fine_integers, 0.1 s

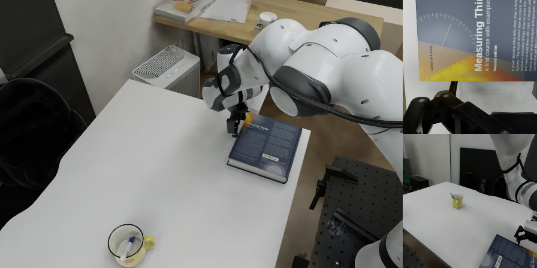R 494 -399 30, -18 0 -98, -1 100 0, 89. Camera 297 411 962, 26 -60 -76, -92 -40 0
49410,-39850,3000,188,-29601,49,8860

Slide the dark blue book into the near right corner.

51058,-39809,3449,183,-29674,22,4823
